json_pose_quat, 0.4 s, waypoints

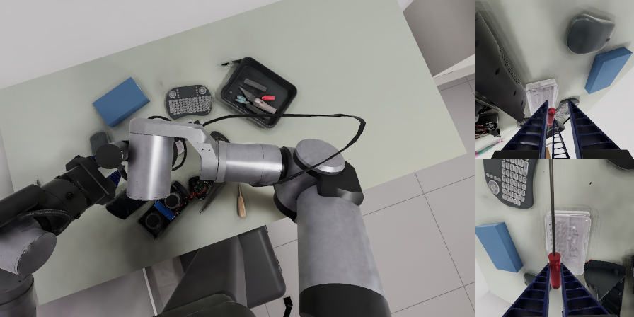R 388 -18 79, 34 15 -93, -93 -13 -36, 16. L 372 90 92, 43 -29 -86, 90 26 36, 31. Camera 214 -191 702, 11 -4 -99, -33 -94 0
{"right": {"position": [0.388, -0.018, 0.079], "rotation": [0.168, -0.747, 0.638, -0.081], "gripper": 0.016}, "left": {"position": [0.372, 0.090, 0.092], "rotation": [0.267, 0.607, 0.748, 0.023], "gripper": 0.031}}

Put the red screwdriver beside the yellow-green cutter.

{"right": {"position": [0.397, -0.001, 0.078], "rotation": [0.174, -0.764, 0.615, -0.090], "gripper": 0.000}, "left": {"position": [0.376, 0.072, 0.093], "rotation": [0.266, 0.636, 0.724, 0.022]}}
